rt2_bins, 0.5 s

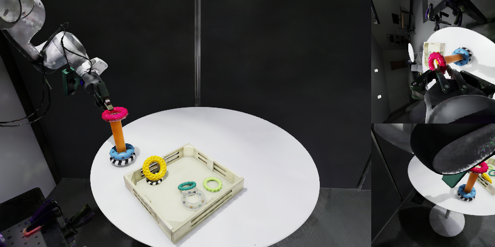R 496 248 211, -1 -82 -58, 1 58 -82, 28. Camera 191 -506 568, 60 64 -49, 72 -69 -2

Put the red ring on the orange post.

0 128 127 97 128 128 128 255
